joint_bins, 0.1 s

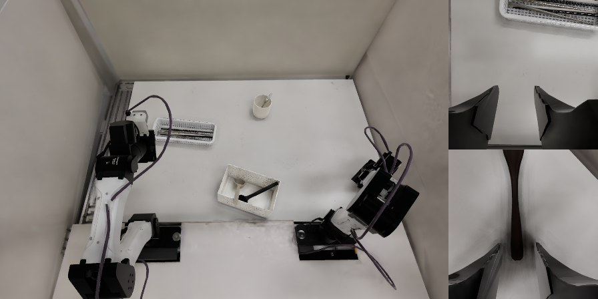R joints -45 78 23 2 2 3, 190 -493 18, 37 -44 -81, -75 -66 2, 36. L joints 1 49 50 -44 1 1, 244 307 209, 73 1 -68, 1 -100 0, 45. Camera -173 53 951, 49 -1 -87, -2 -100 0

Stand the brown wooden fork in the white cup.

128 129 127 130 128 128 99 128 128 128 128 128 128 125
